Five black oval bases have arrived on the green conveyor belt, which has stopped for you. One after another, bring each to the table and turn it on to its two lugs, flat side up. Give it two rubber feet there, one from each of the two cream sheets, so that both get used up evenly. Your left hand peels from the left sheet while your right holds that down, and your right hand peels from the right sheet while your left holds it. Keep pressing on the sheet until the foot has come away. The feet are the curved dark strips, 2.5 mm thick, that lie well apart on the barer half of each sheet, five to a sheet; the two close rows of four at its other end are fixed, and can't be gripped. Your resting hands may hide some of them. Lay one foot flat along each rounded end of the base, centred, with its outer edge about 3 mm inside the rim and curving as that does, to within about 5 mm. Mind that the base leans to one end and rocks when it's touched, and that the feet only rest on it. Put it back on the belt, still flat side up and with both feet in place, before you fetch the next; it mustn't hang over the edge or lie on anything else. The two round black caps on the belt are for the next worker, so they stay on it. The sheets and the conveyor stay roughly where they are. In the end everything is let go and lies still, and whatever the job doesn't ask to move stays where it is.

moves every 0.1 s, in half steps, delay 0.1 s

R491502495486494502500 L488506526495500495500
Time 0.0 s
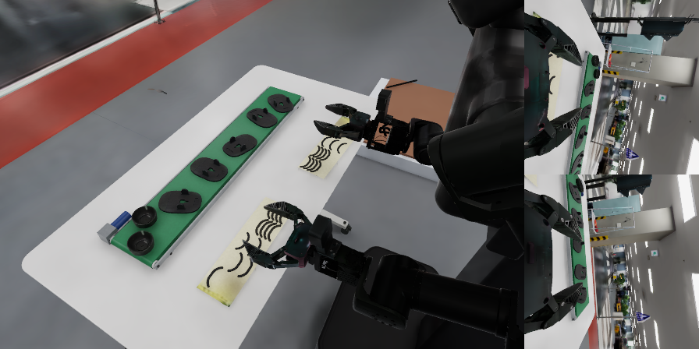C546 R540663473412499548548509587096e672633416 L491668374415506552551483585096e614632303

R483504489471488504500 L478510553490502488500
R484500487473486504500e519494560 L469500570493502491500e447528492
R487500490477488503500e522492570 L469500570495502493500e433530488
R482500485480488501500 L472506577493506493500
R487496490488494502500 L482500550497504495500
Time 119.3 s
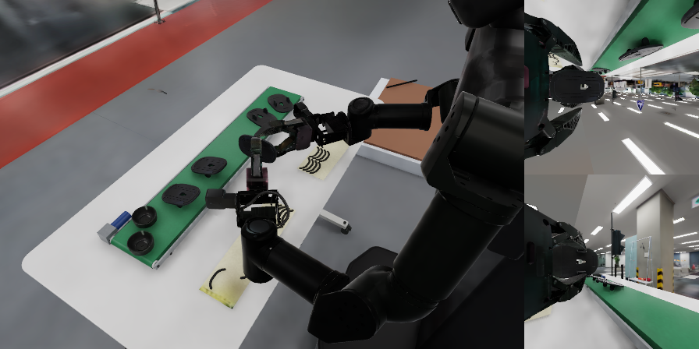C546 R495666438406499467499600499061e636643451 L497665438497499600500400499096e547640314

L506500513
L507500509
L503502505498502502471
L502502502498500502471
L500502502500500502475
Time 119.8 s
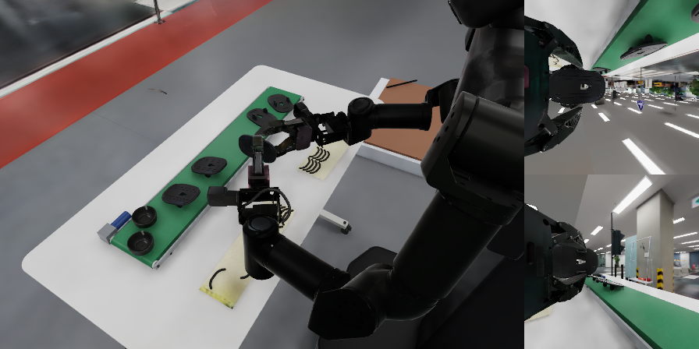C546 R495666438406499467499600499061e636643451 L498665440497499600500400499093e548641314

L502502500500500500487
L502502500500502500488
L502500500500502500488
hold
hold
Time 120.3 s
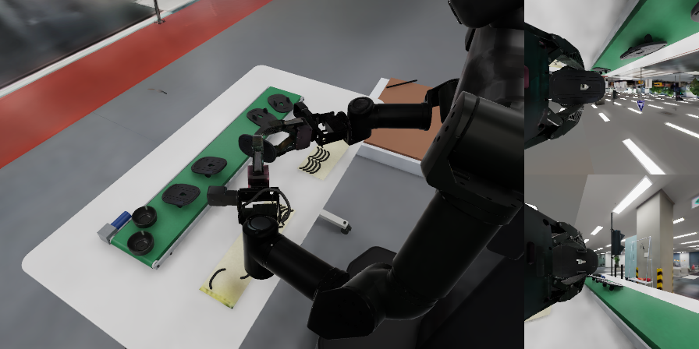C546 R495666438406499467499600500061e636643451 L498666440497499600500400499080e547640315

R500502498500500500516
R500502498500500500516
R500502500500500500514
R502502500500500500507
R514502514512492500500
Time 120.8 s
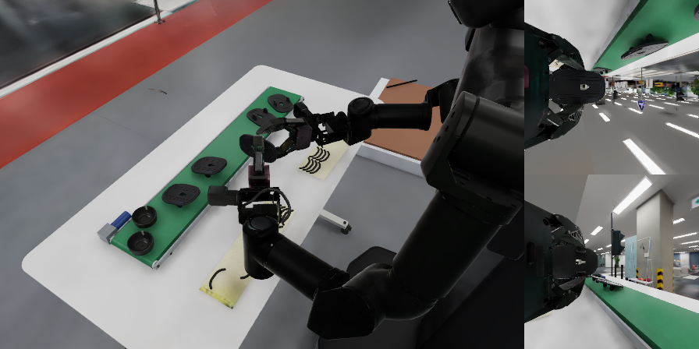C546 R495666438406499467499600499075e636643452 L498666440498499600500400499080e547640314

R528502529524482502500
R536498552528482504500 L500508500491498507490
R543500561524484504500 L502516498481496515490
R540502553520488501500 L505512497483496516490
R543504551518488501500 L507512497484496512490
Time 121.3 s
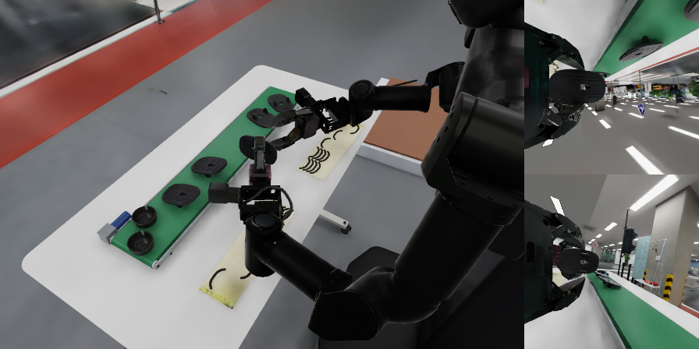C546 R503666446411504454496599516076e638637464 L498668440496507600507401507080e549641313

R549502548518486503500 L507516497482496513490
R552506557520488501500 L507514495484496514490
R533504537514492500500 L505508497491498509490
R538504532514492500500 L507510497489498508490
R552506532516488502500 L507516497484496512490
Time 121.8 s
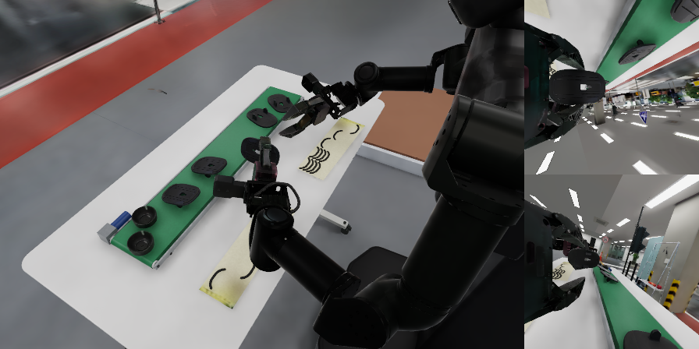C546 R514667456416509446492595529076e642629474 L499671439492520598517404521080e551641310

R562510544518488501500 L510516500484498514490
R540508528512492500500 L508510499489498508490
R542510527512492500460 L506508499489498508490
R556510531516488502460 L507516497484498512490
R565512540520488501460 L509516497484496514490
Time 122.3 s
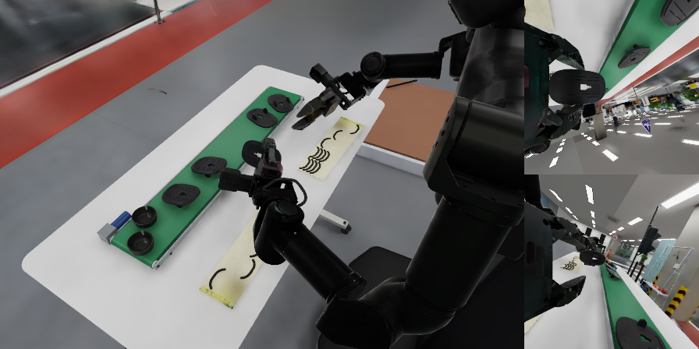C546 R527668464422515440486591540061e647622480 L500674439487532594526410534080e553641309

R541508524512492500468 L506510499491498509490
R541508523512492500480 L508510499489498508490
R554510531516488500489 L506516499484496514490
R565512540520486501500 L510512502484498514490
R540508526512492500500 L510508502491500507490
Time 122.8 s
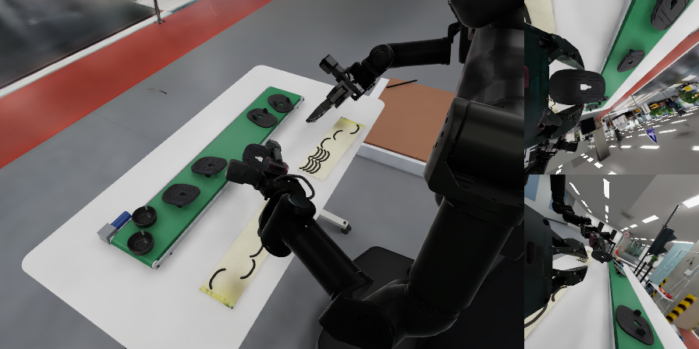C546 R538670471427521435481585549021e652615485 L500678438480541589534418545080e555642308

R543510525512492500500 L506506501491498509490
R556508531516488502500 L504512501486496512490
R567512541518488501500 L512514504484496514490
R542510527512492500500 L510508503491498509490
R543510525512492500500 L510508503491500507490
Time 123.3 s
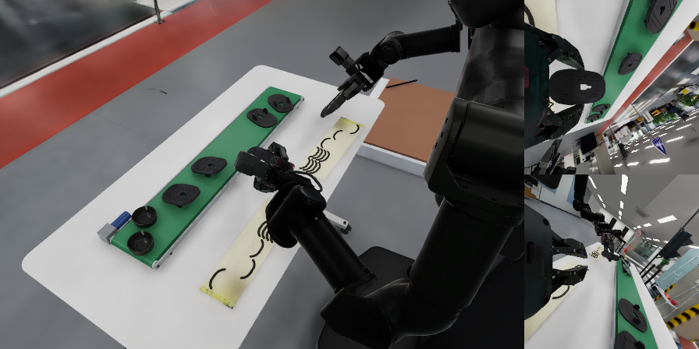C546 R552672478433529431474577558020e656607488 L501681438474550582541428557080e556642309

R556508531516488502500 L504514499484498512490
R567514541518488501500 L508512503484496514490
R543510525512492498500 L507504505491498509490
R545510525512492498500 L507506505491498509490
R556508533516488502500 L502512500486498512490
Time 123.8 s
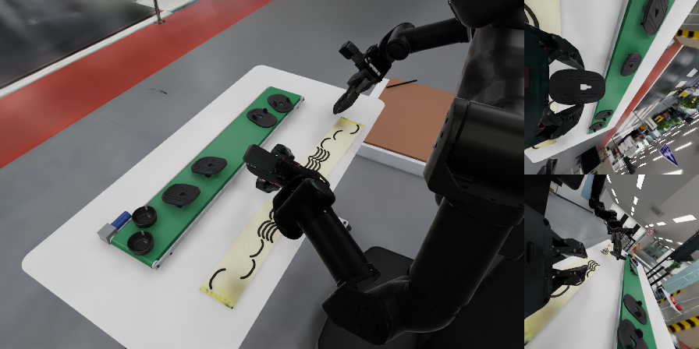C546 R564674486439537430467569564020e660600490 L502685437467557575546441566080e557643311

R567512541518488501500 L507510505484498512490
R545510525512492500500 L506504503491498509490
R545510525514490500500 L507506507490498511490
R556510531518486501500 L504516501482496513490
R557510535518488499500 L507514505484498512490
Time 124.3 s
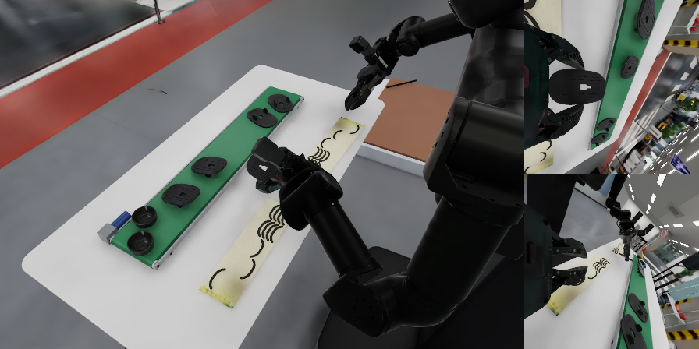C546 R577676493446545429459559569020e662594492 L502688437458563566550455574080e557644314

R554514531522484501500e508482501 L505512505481498515490
R556518531526480502500e508484501 L504518501475496520490
R546522527526480502500 L509514505472496522490e488500537
R539526522528480502500 L507514505472496522490e484500538
R526526514528480502500 L503510507474496522490
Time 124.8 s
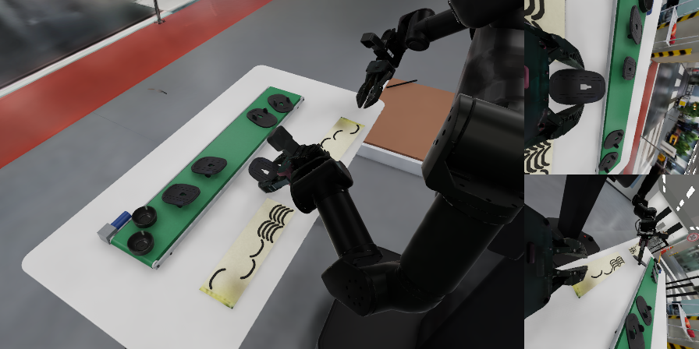C546 R589680501456560433446542573020e663588493 L503693436445567549552482583080e557644321

R521526509528478500500 L505512507475496520490
R512522502528476502500 L505514505484498512490
R508520501526478502500 L505512507
R510520498526478502500 L500514500e482494497
R509520495526476502500 L501512504e478494497
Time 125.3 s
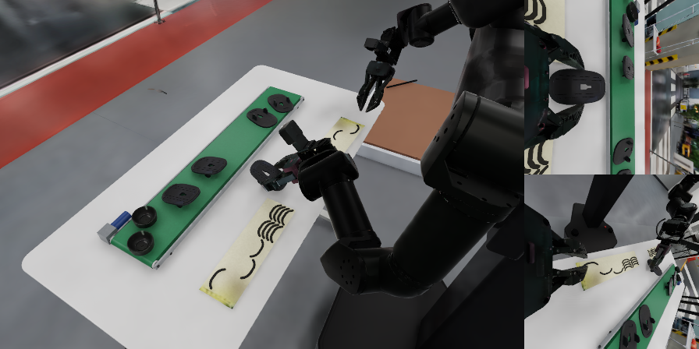C546 R592686504465574443432521570020e661581495 L503696437436567539552500586080e556644328

R513520494526478500500e558544464 L498512500
R513514496524478500500e591576447 L500512500
R490512497521484505500e596594444 L500508500
R477512494525478508500e589594445 L502504500502500500517
R477516494531474509500e585594444 L502500500502500500517e484496496
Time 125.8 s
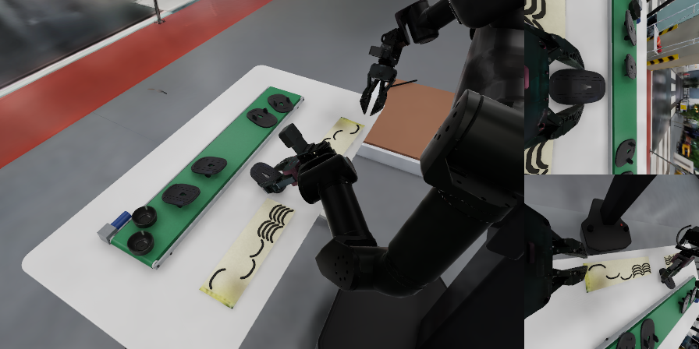C546 R597690504473583452424511563020e659574497 L503699437436566539552500586080e553644328

R476512496527476508500e581594446 L502502498500500500514e482494497
R476506496519484507500e575592449 L498498500498500502507
R478502497513490506500e568590452
R480500499509492505500e562588453
R484498500505496505500e557584456
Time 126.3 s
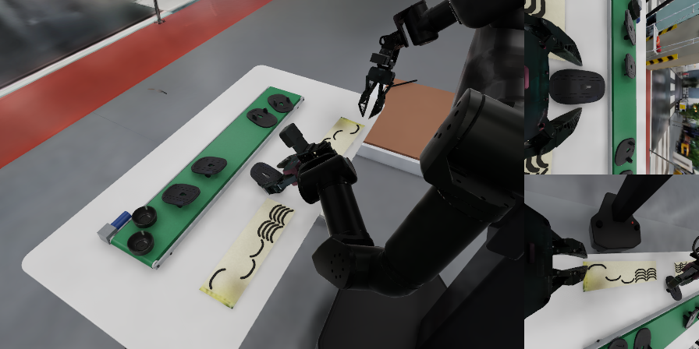C546 R596692503475588459418503557020e663576495 L503699437436566539552500586096e551643328

R484496500e553580460
R484496498e546574463
R481498495e537568467
R473500490e526560476
R468500485497498506500e510544485
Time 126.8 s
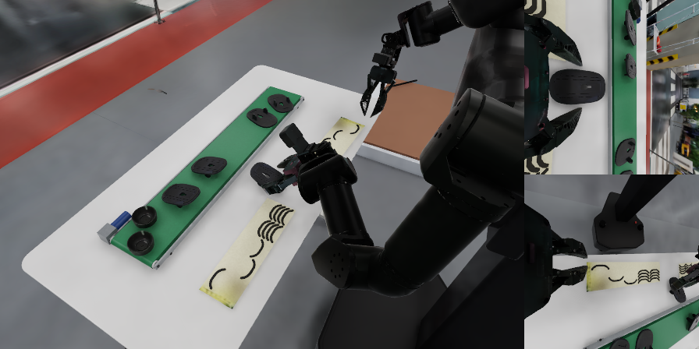C546 R597692505476589461417502556020e668581491 L503699437436566539552500586096e551643328

R473494492
R490496500
R498500500
hold
hold
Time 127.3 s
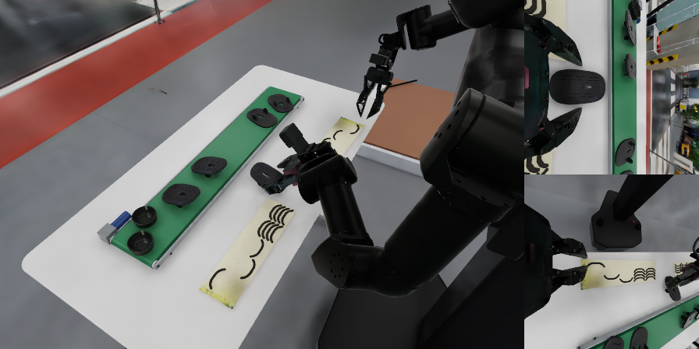C546 R594692503475588460417501555020e669586490 L503699437436566539552500586096e551643328

hold
L505472497
L509442495
L528432512502510500500
L543442523502520500500
L549454522502524500500
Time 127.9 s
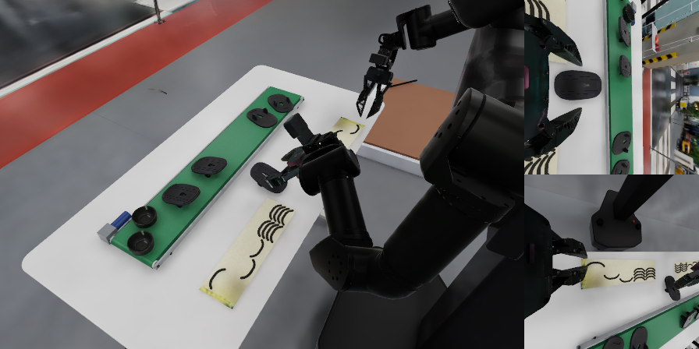C546 R594691503474588460417501555020e669586490 L506691437437567540553500585096e550643327

L555474527500524500460
L564494534500524500460
L571502539500524498460
L548500528500516500460
L546500527500514500460
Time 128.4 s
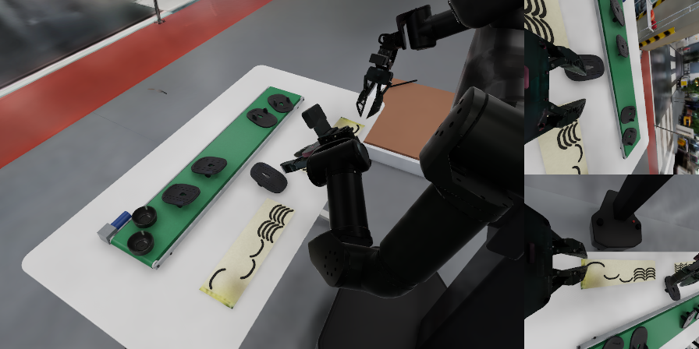C546 R593691503474588460417501555020e669586490 L520686443447567551570500572061e548642327

L558502533500520500460e489496517
L571504539500524498462e487494520
L545502525500516500475
L547502525500516500489
L558504533500520500500
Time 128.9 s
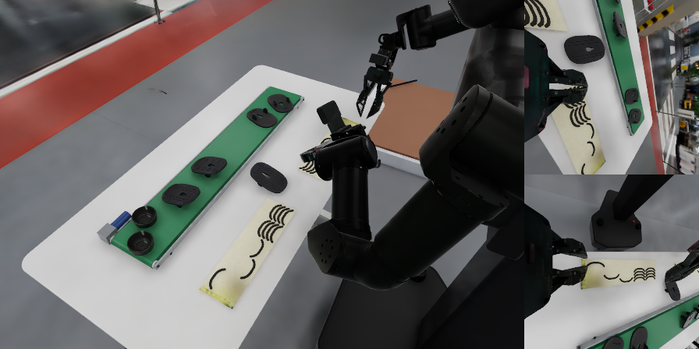C546 R593691503474588460417501555020e669586490 L534687451456567559580500560000e546641331

L571504539500524500500
L547502525500516500500
R495504493 L545502523500514500500
R490508488 L556504531498520500500
R489508482 L573504538498524498500e492492537
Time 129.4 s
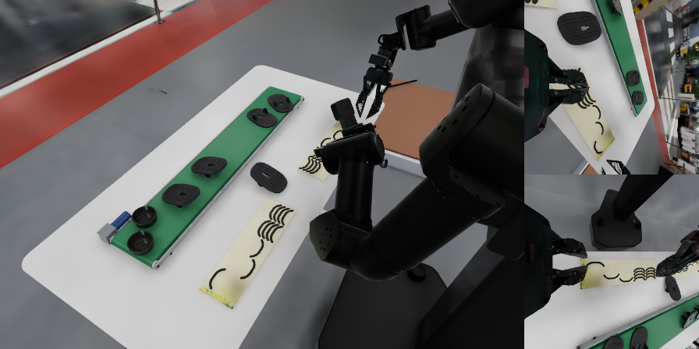C546 R593692503474588460417501556020e669586490 L547688458465568565588500547000e547641336

R494506489 L545500525500514500500
R492508487 L545502525500516500500
R488512484 L558506533500522500500
R489514480 L569506537500524500500
R494508487 L543506521500514500500
